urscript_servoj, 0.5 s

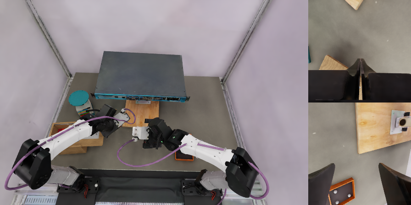R joints 53 75 48 -19 7 -46, 247 -58 136, 50 47 -72, 84 -6 54, 88. L joints -31 80 51 -38 -3 24, 261 183 90, 37 -16 -91, -76 -61 -20, 2. Camera -140 -46 964, 57 -1 -82, 2 -100 3
servoj([0.9194, 1.3131, 0.8383, -0.3334, 0.1257, -0.7997]) # right
rq_move(1) # right
servoj([-0.5372, 1.3905, 0.8956, -0.6557, -0.0607, 0.4167]) # left
rq_move(251) # left

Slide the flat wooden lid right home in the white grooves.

servoj([0.9123, 1.3199, 0.8743, -0.3443, 0.0930, -0.8034]) # right
rq_move(0) # right
rq_move(252) # left
